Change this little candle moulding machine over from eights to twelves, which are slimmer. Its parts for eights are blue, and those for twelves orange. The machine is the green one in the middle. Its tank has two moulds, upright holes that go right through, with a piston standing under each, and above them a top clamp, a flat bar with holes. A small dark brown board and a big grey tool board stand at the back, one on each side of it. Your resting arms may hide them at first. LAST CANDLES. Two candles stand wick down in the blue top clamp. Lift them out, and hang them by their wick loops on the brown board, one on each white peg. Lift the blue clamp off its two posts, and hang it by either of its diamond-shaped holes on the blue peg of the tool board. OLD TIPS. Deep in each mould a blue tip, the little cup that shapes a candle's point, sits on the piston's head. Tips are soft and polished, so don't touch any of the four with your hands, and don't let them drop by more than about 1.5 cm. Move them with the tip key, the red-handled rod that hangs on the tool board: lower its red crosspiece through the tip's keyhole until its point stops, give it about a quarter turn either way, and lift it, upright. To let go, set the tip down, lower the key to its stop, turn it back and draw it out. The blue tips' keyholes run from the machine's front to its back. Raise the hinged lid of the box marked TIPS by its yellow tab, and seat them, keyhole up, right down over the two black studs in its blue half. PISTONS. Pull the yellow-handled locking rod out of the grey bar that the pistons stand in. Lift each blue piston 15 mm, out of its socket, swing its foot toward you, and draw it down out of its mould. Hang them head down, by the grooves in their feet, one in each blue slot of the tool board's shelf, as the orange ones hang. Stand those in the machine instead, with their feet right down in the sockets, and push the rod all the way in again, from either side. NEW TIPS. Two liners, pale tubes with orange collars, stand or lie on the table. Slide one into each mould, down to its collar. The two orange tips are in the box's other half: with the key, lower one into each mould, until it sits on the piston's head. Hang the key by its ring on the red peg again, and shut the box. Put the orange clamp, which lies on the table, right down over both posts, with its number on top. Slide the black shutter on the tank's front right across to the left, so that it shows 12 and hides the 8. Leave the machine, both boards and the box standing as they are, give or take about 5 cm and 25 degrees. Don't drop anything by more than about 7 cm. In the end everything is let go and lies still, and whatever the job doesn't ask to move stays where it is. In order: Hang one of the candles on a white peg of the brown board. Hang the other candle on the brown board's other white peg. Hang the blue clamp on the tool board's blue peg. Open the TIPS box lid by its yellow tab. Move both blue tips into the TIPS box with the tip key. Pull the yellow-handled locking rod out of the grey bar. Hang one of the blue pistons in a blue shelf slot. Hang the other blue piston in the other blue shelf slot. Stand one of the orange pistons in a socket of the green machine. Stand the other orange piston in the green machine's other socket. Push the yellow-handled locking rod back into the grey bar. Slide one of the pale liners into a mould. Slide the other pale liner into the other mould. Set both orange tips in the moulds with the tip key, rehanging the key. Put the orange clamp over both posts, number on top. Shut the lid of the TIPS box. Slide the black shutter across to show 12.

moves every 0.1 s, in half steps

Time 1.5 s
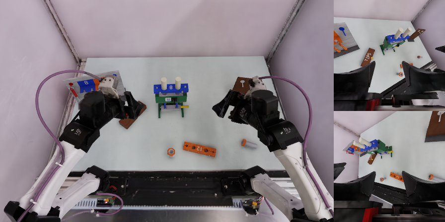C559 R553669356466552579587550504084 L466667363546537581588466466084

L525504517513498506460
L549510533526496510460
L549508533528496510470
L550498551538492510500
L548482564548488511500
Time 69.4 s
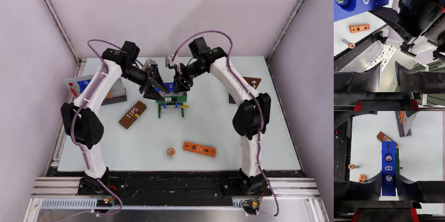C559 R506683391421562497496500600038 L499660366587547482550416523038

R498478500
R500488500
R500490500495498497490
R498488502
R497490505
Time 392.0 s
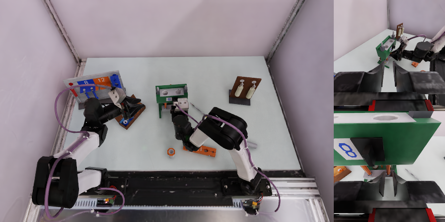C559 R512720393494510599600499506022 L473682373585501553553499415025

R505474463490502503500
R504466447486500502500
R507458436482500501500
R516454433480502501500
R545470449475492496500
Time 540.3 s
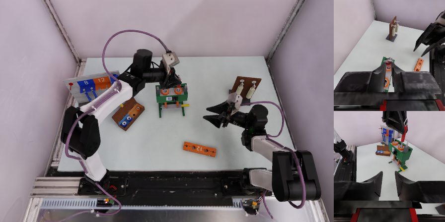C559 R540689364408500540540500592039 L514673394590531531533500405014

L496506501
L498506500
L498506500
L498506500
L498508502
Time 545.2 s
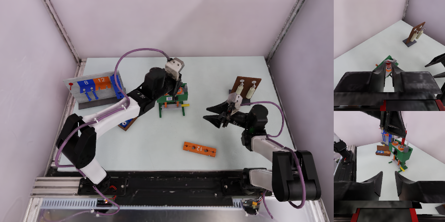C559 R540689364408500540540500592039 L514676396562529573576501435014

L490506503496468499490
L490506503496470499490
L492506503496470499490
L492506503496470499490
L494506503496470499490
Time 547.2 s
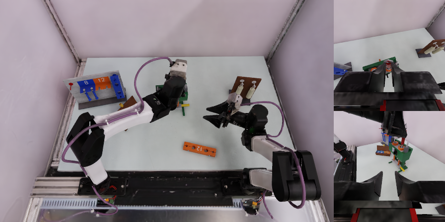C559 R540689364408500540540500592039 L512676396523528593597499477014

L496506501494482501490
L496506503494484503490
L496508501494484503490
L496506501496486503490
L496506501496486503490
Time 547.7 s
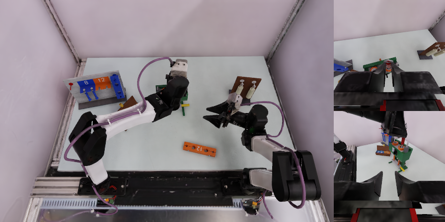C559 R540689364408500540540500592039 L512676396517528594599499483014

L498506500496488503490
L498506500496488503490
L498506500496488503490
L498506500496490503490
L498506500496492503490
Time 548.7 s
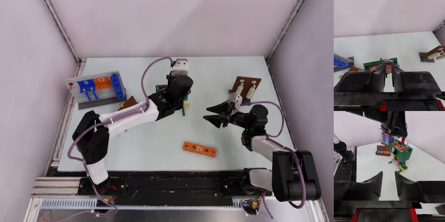C559 R540689364408500540540500592039 L512676397510530595600498490014

L500506498
L500506498
L502506498
L500506498
L500506498
L500506498
L500504498
L499504496
L499504496499502504490
L499502494
L499502494
L499500494
L499498494
L499494494
L499492496
L499490496
L499488496
L500486498
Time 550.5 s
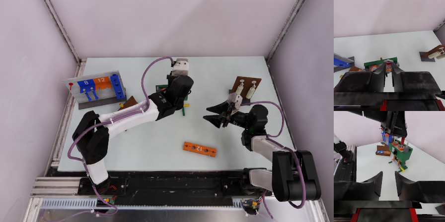C559 R540689364408500540540500592039 L512676396510530595600499490014

L500482498
L500480498
L498478498
L498476498
L498474498
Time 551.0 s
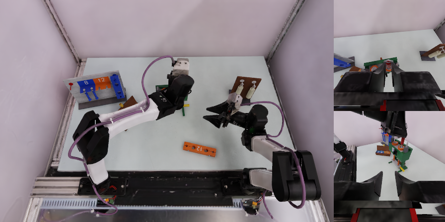C559 R540689364408500540540500592039 L512676396510532594599500490014

L496472499
L498472498
L496472501
L496472501505500495490
L496472501505500495490
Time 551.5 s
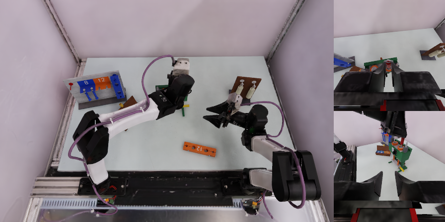C559 R540689364408500540540500592039 L512676396510533594599501489014

L498472500505500495490
L496474501505500495490
L498474500505500495490
L498474500505500495490
L498474500505500495490
L498474500506500497490
L498474500505500495490
L496476501505498495490
L496476501505498495490
L498478500505498495490
L498482502
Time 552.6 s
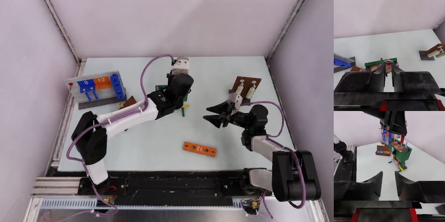C559 R540689364408500540540500592039 L511674396511532594599500489014

L500490502
L501496504
L503498504
L505500503
L505500503
L503500504
L505500503
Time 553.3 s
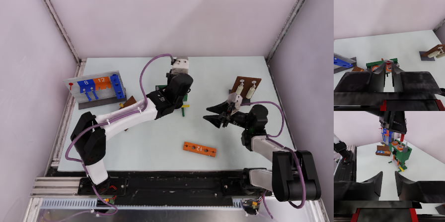C559 R540689364408500540540500592039 L511672396510531595599501489014

L505500503
L505502503
L507502503
L506502501
L506504501
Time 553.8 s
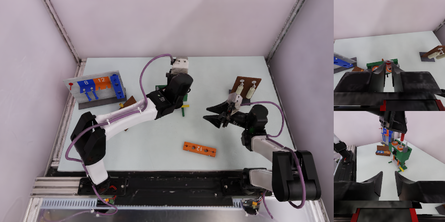C559 R540689364408500540540500592039 L511672396509530595599501490014

L506504501
L506504501
L504506501
L504506501
L504506501
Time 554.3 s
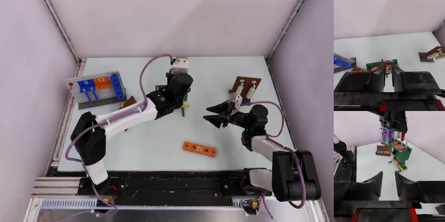C559 R540689364408500540540500592039 L511672396510530595600499490014

L506504499
L508502499
L508498497
L508494497
L505488495
L503486495
L502482498
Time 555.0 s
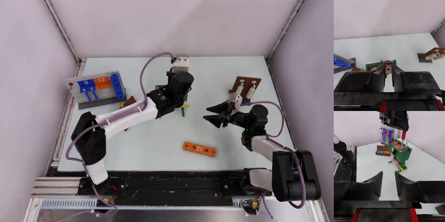C559 R540689364408500540540500592039 L512670396510529595599499490014

L502480498
L502478498
L501478496
L501476496
L499476496
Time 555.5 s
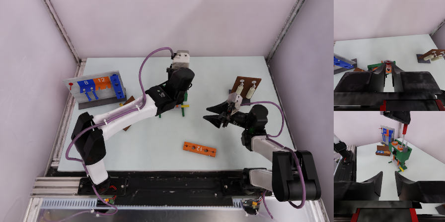C559 R540689364408500540540500592039 L512664396510529595599498490014

L500470498
L499468496
L497458494495500507490
L493452493493500509490
L464464479493494509490
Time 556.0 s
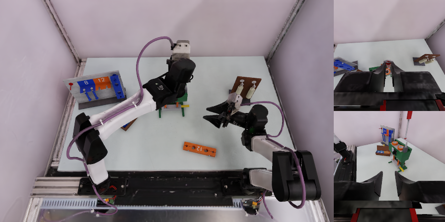C559 R540689364408500540540500592039 L513654397511527596599496490014

L434484467492488511490
L423506461492484511490
L404504454493480509490
L391498450497476507490
L385500449499476506490
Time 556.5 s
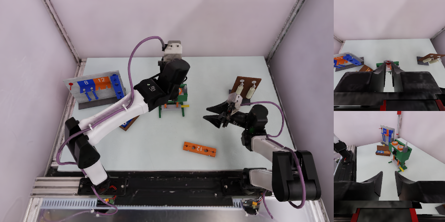C559 R540689364408500540540500592039 L504652392504529596600497496014

L382512457499474506490
L382524465499472506490
L387534473497470507490
L389550488497470507490
L393560502497470507490
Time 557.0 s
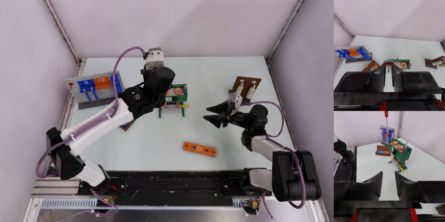C559 R540689364408500540540500592039 L486655386491529595599498511014

L400566509497472507490
L414566519501474504490
L425566525502476502490
L431564527504478501490
L432562530504480499490
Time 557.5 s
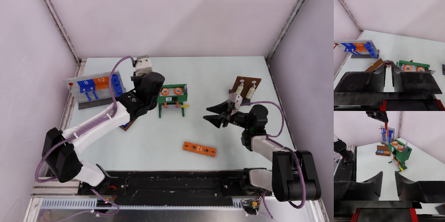C559 R540689364408500540540500592039 L473669391477531592597500524014

L434564532504480499490
L436566532502480502490
L442576531501482504490
L446586530499484504490
L457578523497488507490
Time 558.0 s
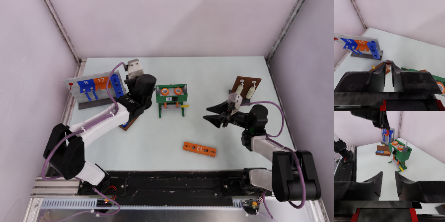C559 R540689364408500540540500592039 L463680398467529590593497536014

L466572515497492507490
L477564509499496504490
L482552503497498505490
L482556501495498507490
L484554498495498507490
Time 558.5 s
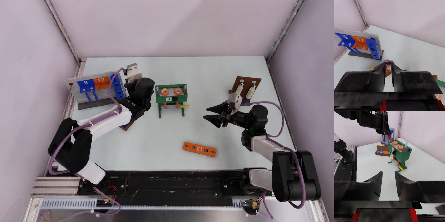C559 R540689364408500540540500592039 L461688400464528589592495538014

L485556496495500507490
L483550494493500509490
L483544494493500509490
L483540494493500509490
L483544492491500509490
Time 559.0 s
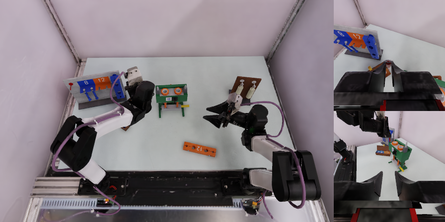C559 R540689364408500540540500592039 L461692401465527590592494538014

L482548491489500510490
L480548491489500510490
L480546491491500509490
L482540491491500509490
L482536491491500509490
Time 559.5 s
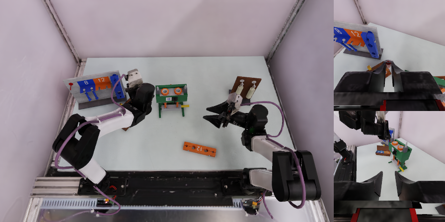C559 R540689364408500540540500592039 L461695401464527589592494539014

L484530490491500509490
L482528491491500509490
L482530489489500510490
L482530489489500510490
L484528490489500510490
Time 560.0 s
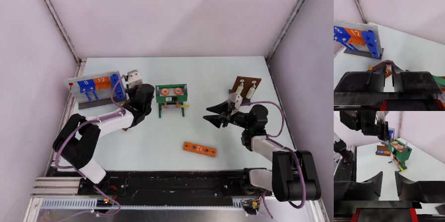C559 R540689364408500540540500592039 L460696401464527589592495539014

L489520492491500507490
L495512495495502505490
L497506496
L499504496
hold
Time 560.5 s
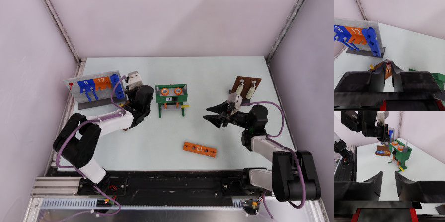C559 R540689364408500540540500592039 L459699400463529588592500539014

hold
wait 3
L503500495500498500490
L505502491
L506506487500496500490
L504508485502494500490
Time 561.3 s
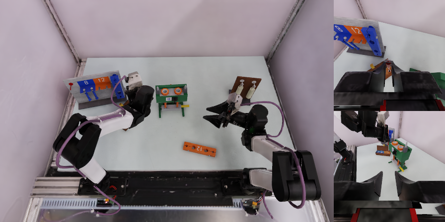C559 R540689364408500540540500592039 L458700399463530588592501538014

L504506485502494498490
L504504487504492497490
L500502490504492497490
L501502492506492497490
L501504494504492499490
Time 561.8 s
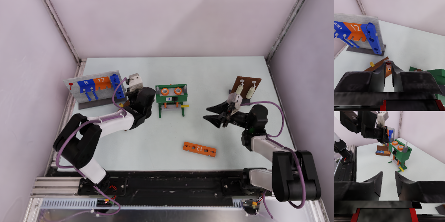C559 R540689364408500540540500592039 L459701398463531587592501539014

L501504494504494499490
L501504496504494499490
L500506498504494499490
L502508498504494499490
L502506498506494497490
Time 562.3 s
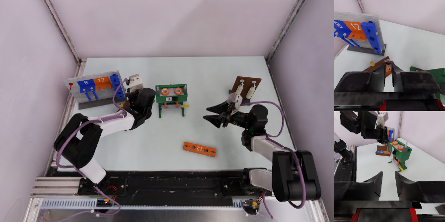C559 R540689364408500540540500592039 L459702397462531587592502539014

L502504498506494497490
L502500500506494497490
L504496501508494497490
L504496501508494497490
L504494501508494497490
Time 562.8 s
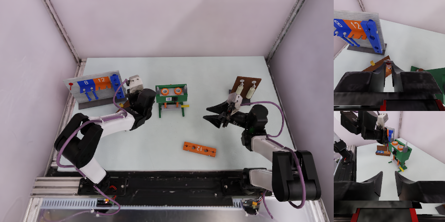C559 R540689364408500540540500592039 L459703397461531587592502540014

L504496501506496497490
L502496502506496497490
L500496502
hold
hold
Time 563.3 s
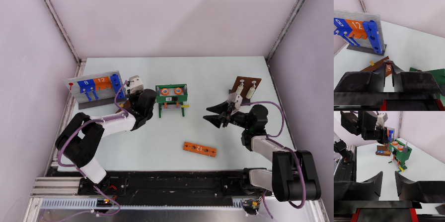C559 R540689364408500540540500592039 L459702397460529587591500542014

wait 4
L502504498
L502504498
L502506498
L502506498
L499508496
L499508496
L499508496
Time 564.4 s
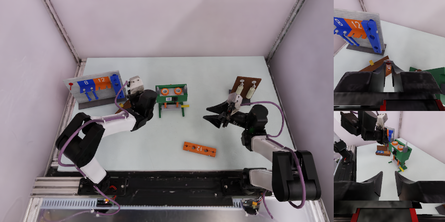C559 R540689364408500540540500592039 L459703397460529587591500542014

L500508498
L500508500
L500508498
L498508498
L498506498
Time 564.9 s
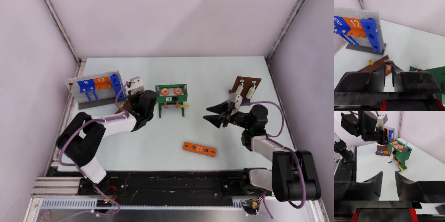C559 R540689364408500540540500592039 L460704397460529587591500541014

L498506500
L498508500
L498508500
L498508498
L498506498
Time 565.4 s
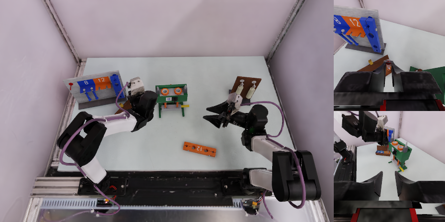C559 R540689364408500540540500592039 L460705397460529587591500541014

L498506500
L498508500
L498508500
L498508498
L498508498
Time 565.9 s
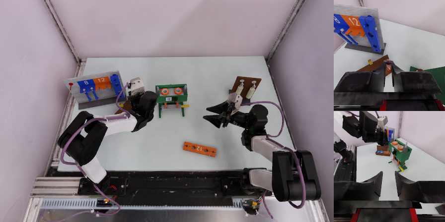C559 R540689364408500540540500592039 L460705397460529587591500542014

L498508498
L498508498
L498508500
L498506500
L500506500
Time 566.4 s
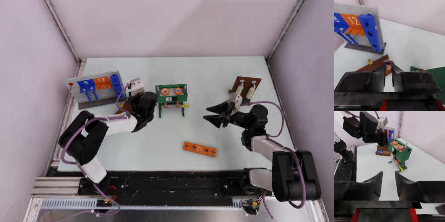C559 R540689364408500540540500592039 L460706397460529587591500542014

L498504498
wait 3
L498504500
L498504500
L498504500
L498504500
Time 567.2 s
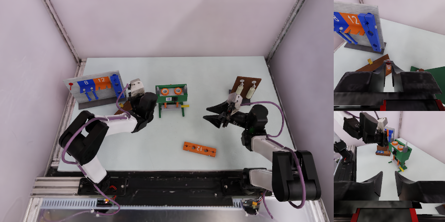C559 R540689364408500540540500592039 L460707397460529587591500542014

L498506500
L498506500
L496506501
L496506501
L496506501
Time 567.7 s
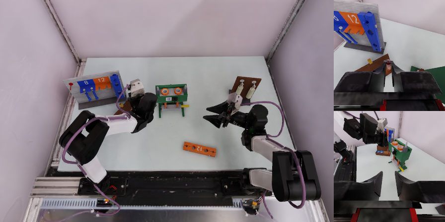C559 R540689364408500540540500592039 L460707396460529587591500542014

L496506501
L496504503
L498504502498504500490
L498502502498506500490
L500504502498508500490
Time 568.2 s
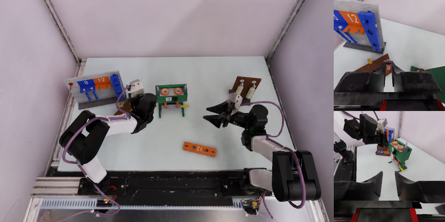C559 R540689364408500540540500592039 L460708396460528587591499542014

L502504502496512501490
L504502501496514501490
L504502501496516501490
L502502502494518501490
L502502502494518501490
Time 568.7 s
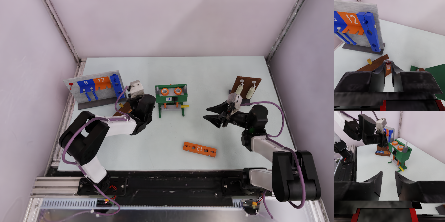C559 R540689364408500540540500592039 L460708396463527589592498539014

L502502502494518501490
L504502501494518503490
L504502499494518503490
L504502499494518503490
L502502500494518501490
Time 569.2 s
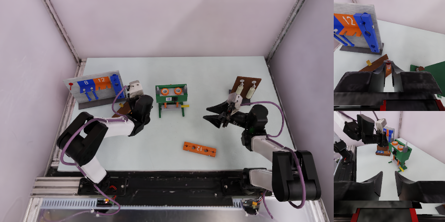C559 R540689364408500540540500592039 L460708397468527591594498533014

L502502500494520501490
L502502500494520503490
L504504499494520503490
L504502499494518503490
L504502499494518503490
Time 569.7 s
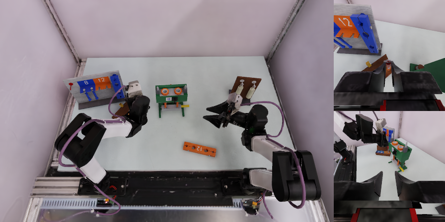C559 R540689364408500540540500592039 L460708397474527593596498528014

L504502499494518503490
L504502499494518503490
L504504499494516503490
L504504497494514503490
L504504497494512503490
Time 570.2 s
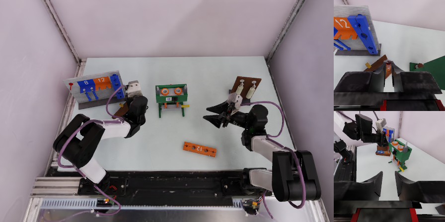C559 R540689364408500540540500592039 L460708397478527594597498524014

L502504498496510503490
L502504498496508503490
L501504496496506503490
L501504496
L501504496
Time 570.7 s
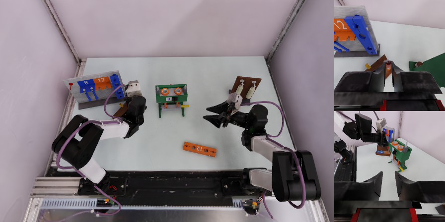C559 R540689364408500540540500592039 L460708397482528594598499519014

L500504498
L498504498
L498504498
hold
L498504498
L498502498498502500490
L498502498498504500490
L500502498498506500490
L500502498500508500490
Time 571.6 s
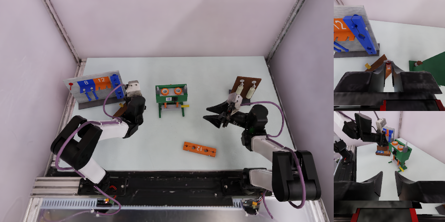C559 R540689364408500540540500592039 L460708397484529594598499517014

L500502500500510502490
L500502500500510502490
L500502500500512502490
L500502500500510502490
L500502500500510502490
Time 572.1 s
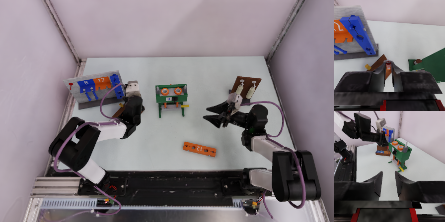C559 R540689364408500540540500592039 L460708397489530595599499512014

L500502500500510502490
L500502500502512502490
L500502500502512502490
L500502500502512502490
L500502502500510502490
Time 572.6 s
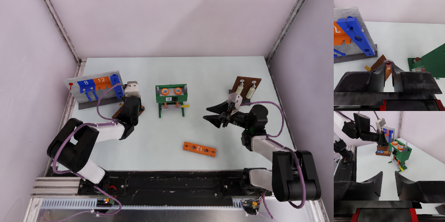C559 R540689364408500540540500592039 L460708397495529595600499506014

L500502502500510502490
L500502502500510502490
L500502500500510502490
L500502500502510502490
L500504500502510502490
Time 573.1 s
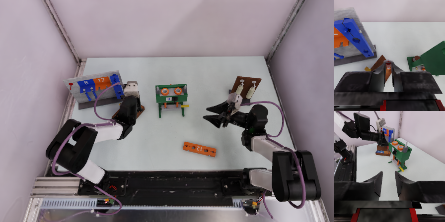C559 R540689364408500540540500592039 L461708397500530595600499500014

L500502500502510502490
L498502502502510502490
L498504502500510502490
L498502502500510502490
L498504500500510502490
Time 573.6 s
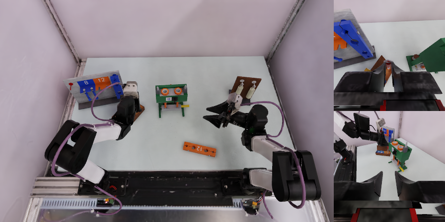C559 R540689364408500540540500592039 L461708397506530595600499494014

L498504500502510502490
L498504500502508502490
L500502500502508502490
L498502500500506502490
L498504500
